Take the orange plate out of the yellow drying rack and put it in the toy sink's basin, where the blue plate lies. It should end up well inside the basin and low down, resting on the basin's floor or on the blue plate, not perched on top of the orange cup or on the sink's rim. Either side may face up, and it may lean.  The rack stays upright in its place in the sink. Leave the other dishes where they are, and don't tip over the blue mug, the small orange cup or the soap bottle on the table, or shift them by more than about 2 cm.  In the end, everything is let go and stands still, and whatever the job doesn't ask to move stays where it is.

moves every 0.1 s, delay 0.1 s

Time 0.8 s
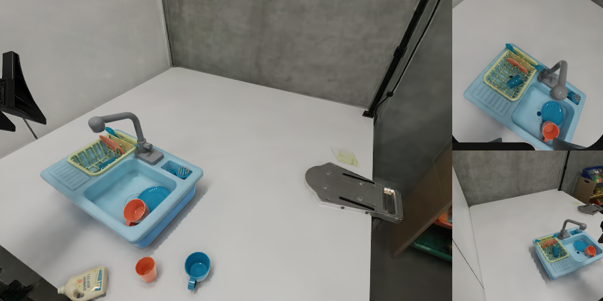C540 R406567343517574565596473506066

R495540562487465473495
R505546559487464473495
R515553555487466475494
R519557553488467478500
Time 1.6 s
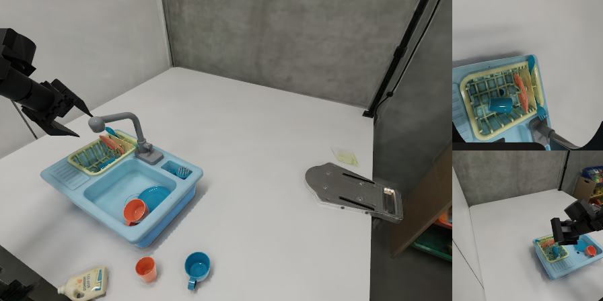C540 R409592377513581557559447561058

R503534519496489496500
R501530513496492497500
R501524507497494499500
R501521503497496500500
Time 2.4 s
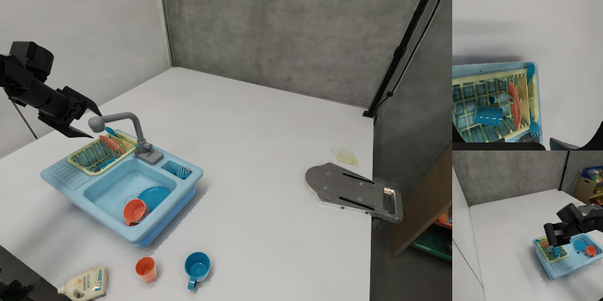C540 R410598385512581558549445567058

R500519498496498501500
R500514498497499501500
R500507499
hold
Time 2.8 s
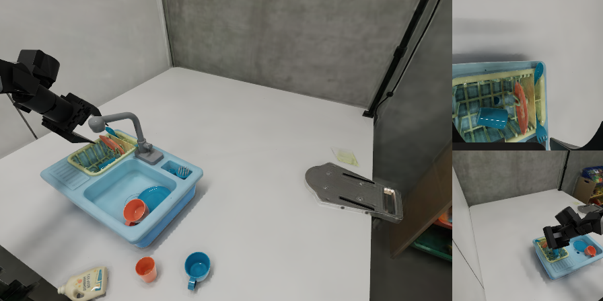C540 R410602384510582556549447569058

hold
hold
R501508505
R503517511501500499500
R504525515
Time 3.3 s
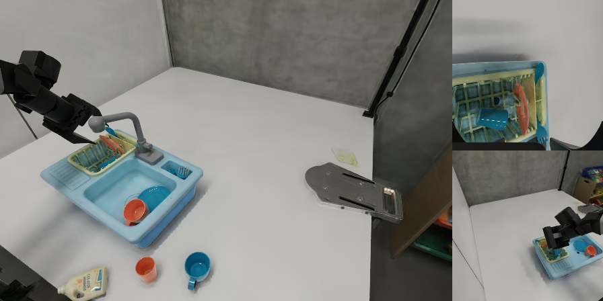C540 R410603385510582556549447570058

R506528516
R506522515
R506514514503501499500
R505504512504501499488
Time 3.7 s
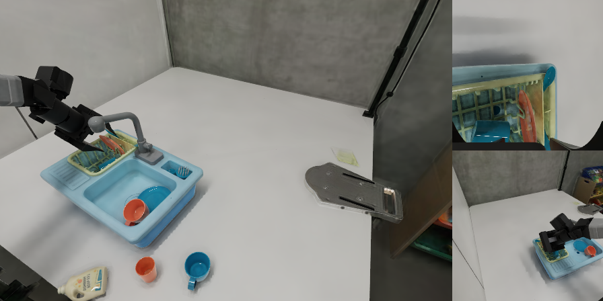C540 R411613388510584554548448571058

R503500510504501499488
R502497508503501499500
R502497506
R502498504
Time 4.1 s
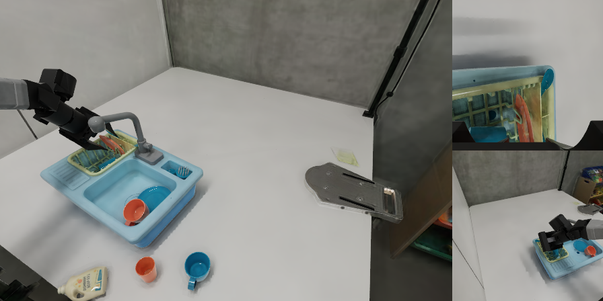C540 R412615390511582556548447570047

R502500502
R502500501
R502501501
R502500501
hold
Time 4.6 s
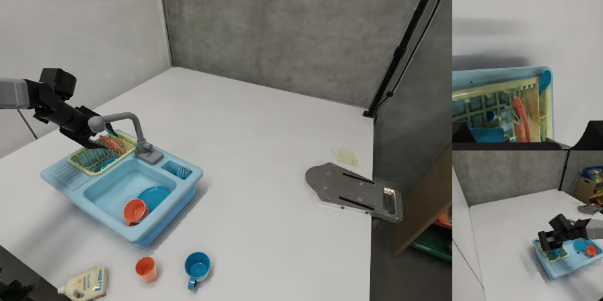C540 R412614391511582556548446569046

hold
R501498501
R501498501
hold
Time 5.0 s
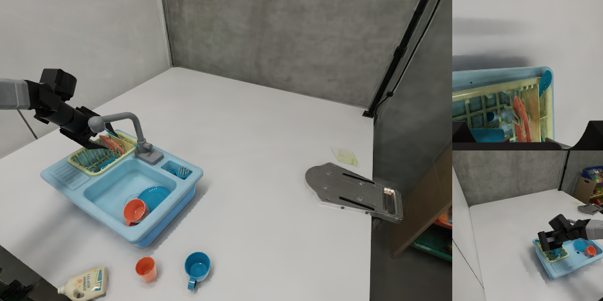C540 R412615391511582556548446569046

hold
hold
hold
R501501499500500500460
R501501499500500500460
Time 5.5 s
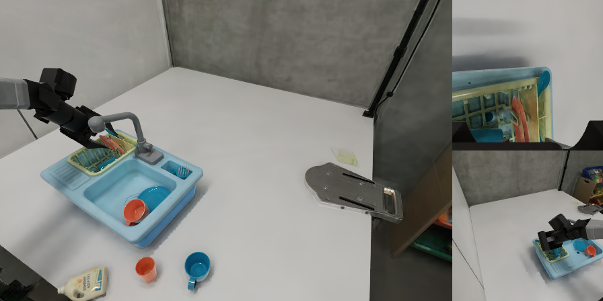C540 R412614391511582557548446569039

R500501499500500500467
R501501499499500500489
hold
hold
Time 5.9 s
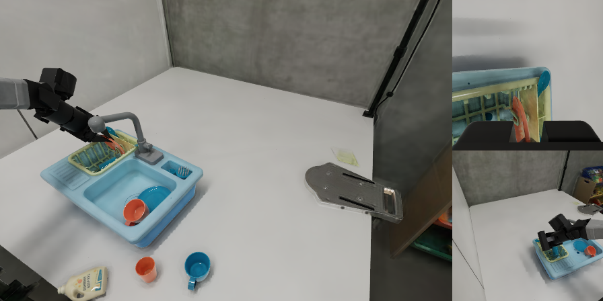C540 R412614392511581557548445569004

hold
R500494499
R500487499
R500473498
R500461497
R499447490500500500496
R498436483
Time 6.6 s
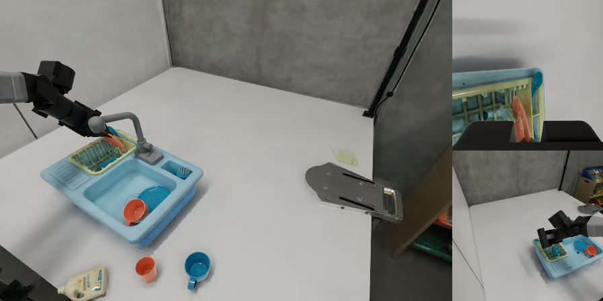C540 R412609393511581557548445568004

R495444467502500498496
R492450457505500497496
R490462452507500496496
R491472459511499495496
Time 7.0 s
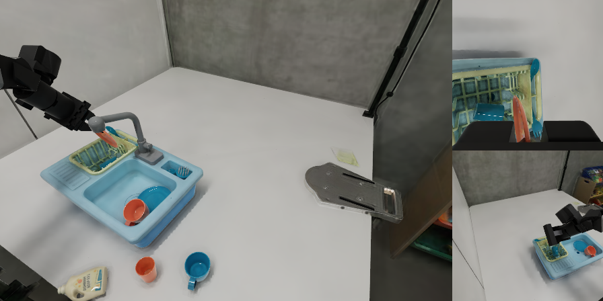C540 R412600385512582556548446569004

R489478464514499495496
R489479467514498495496
R496477470515498495496
R505475474517498495496
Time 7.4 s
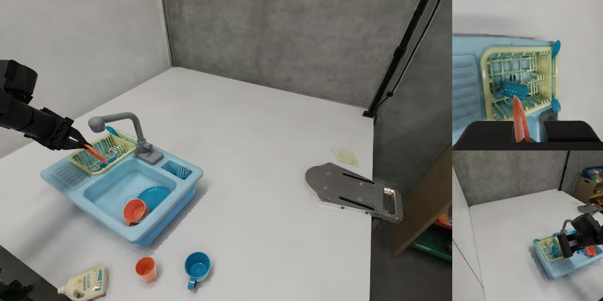C540 R411601367516581557547443568004

R511477474516498495496
R520482477514498496496
R528486480513498496496
R532489481512498497496
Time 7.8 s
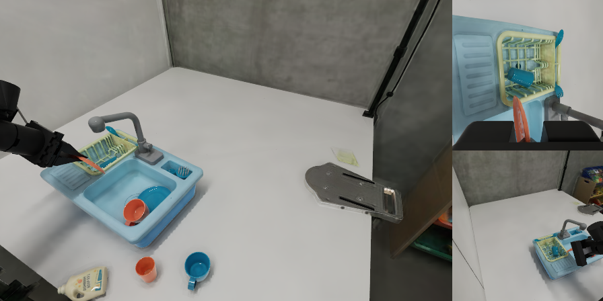C540 R415601355519575563544436563004

R530497488511496498496
R525503496510494498496
R521506502510493499496
R514516512508493499496
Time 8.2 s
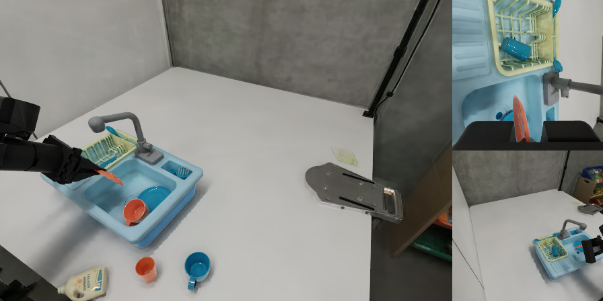C540 R428604349523571567544431558004

R507526518505493500496
R501531520502493501496
R499519518503494501496
R499505523506495500496
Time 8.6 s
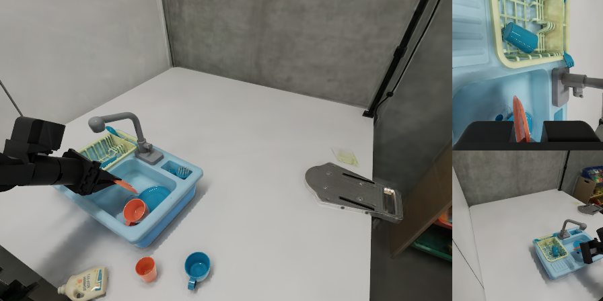C540 R432615350522571567543432559004

R501496525508496499496
R502498524507496500496
R501501518505496500496
R500502514504496501496
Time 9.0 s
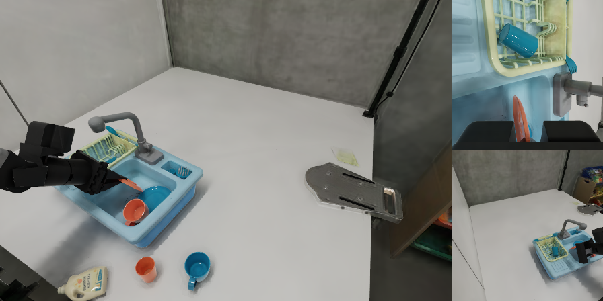C540 R434618355522569569542430557004

R498500511504496501496
R497499512504496501496
R497499512504496500496
R498501513503496500496
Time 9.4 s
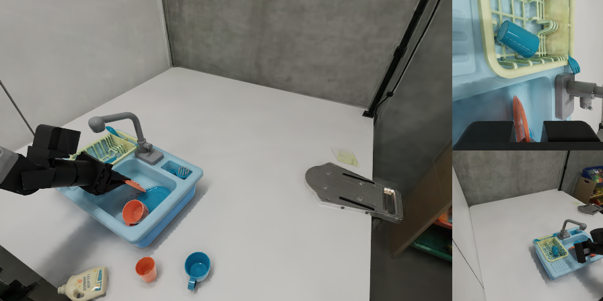C540 R435620356522569569542429557004

R497501511503496501496
R497500509502496501496
R496499505502497501496
R495499504501497501496
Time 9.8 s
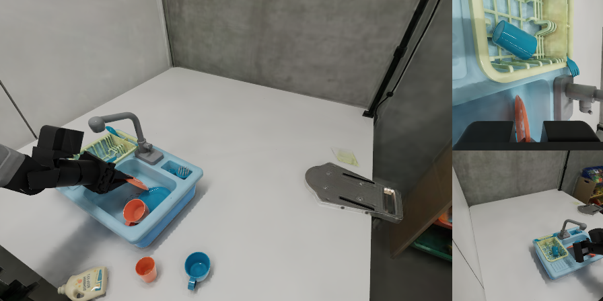C540 R436621359522567571541428556004

R495499504501497501496
R495499504501497501496
R495499504501497501496
R496499503501497501496
R497499503
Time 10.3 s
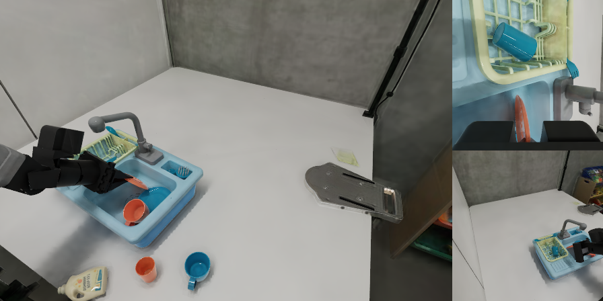C540 R435621359521567571541428556004

R498499502
hold
hold
hold
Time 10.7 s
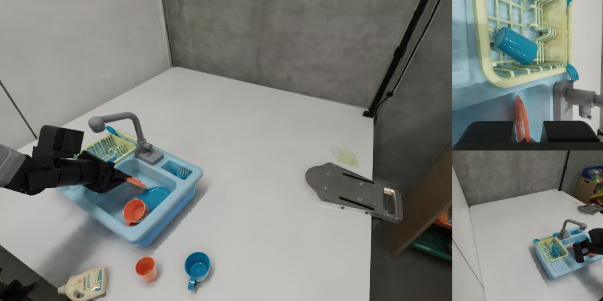C540 R434621360519567572540428557004

hold
R500498499500500500516
R499497498500500500516
R498495497500500500529
R498493496500500500512
R497488493500501500508
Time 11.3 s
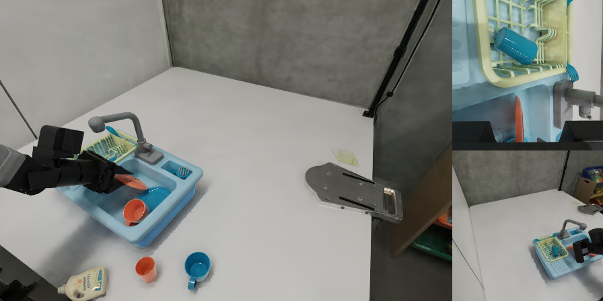C540 R434621360519567572540428557030

R496483490
R492472483
R488462475
R484455468
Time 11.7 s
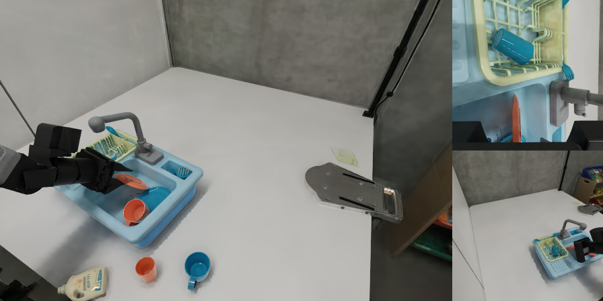C540 R434619359519566572540427556033

R480455464
R480466462496501501500
R482478461494502502500
R488495467493503502500
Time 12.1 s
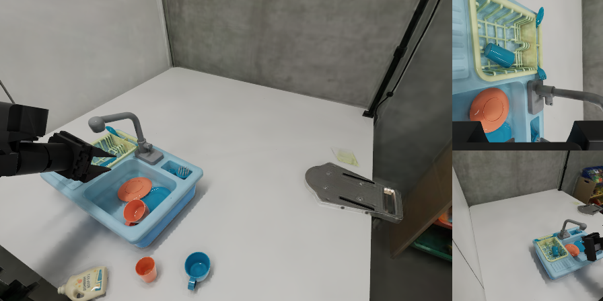C540 R429600354518561577537423552033

R492506472492504502500
R495510477492504502500
R496509479493504502500
R497507481494504501500
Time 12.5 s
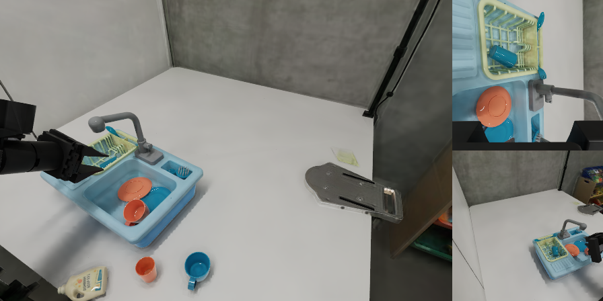C540 R427599351517563576538425554033

R497506482495504501500
R498504485496503501500
R499501490498502500500
R501499496
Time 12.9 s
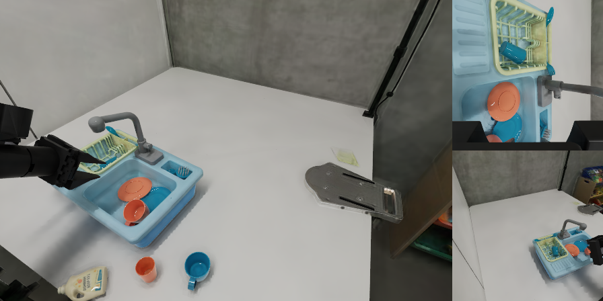C540 R427601347518567572540428556033

hold
hold
hold
hold
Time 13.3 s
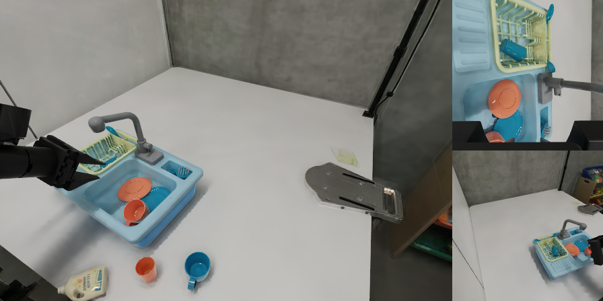C540 R427600346520567572540428556033

hold
hold
hold
hold
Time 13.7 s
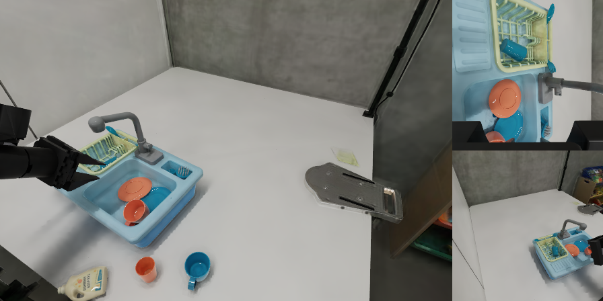C540 R427601346520567572540428556033

hold
hold
hold
hold
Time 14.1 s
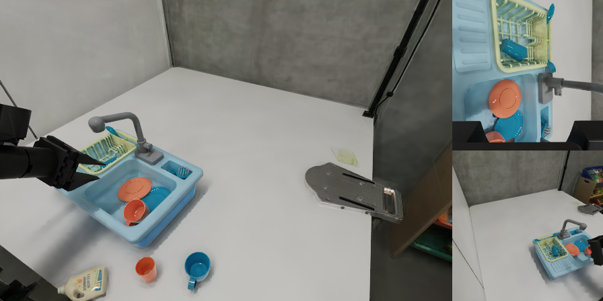C540 R427601346520567572540428556033

hold
hold
hold
hold
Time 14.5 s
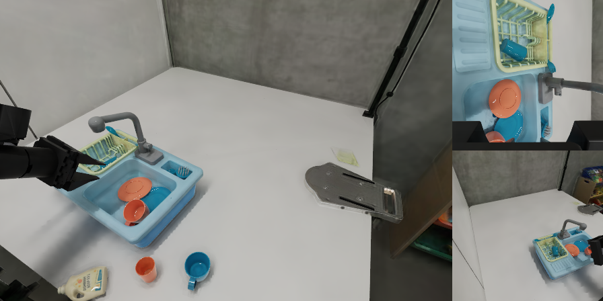C540 R427601346520567572540428556033

done
